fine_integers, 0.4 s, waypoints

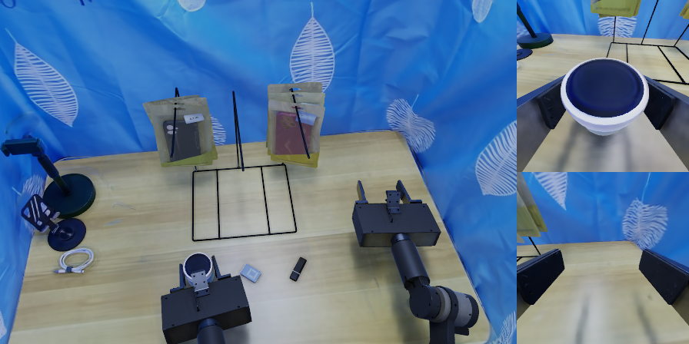R 575 -287 104, 97 0 -26, 0 -100 0, 85. L 400 128 68, 87 23 -44, 26 -97 -1, 62. Camera 78 4 867, 58 -1 -81, -1 -100 0
57535,-28682,10442,-24882,-35,-19110,8538,39990,12771,6806,-25275,-3241,-15798,6193

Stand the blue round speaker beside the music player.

57535,-28678,10442,-24885,-33,-19116,8599,39964,12768,5057,-25280,-3299,-15745,5589
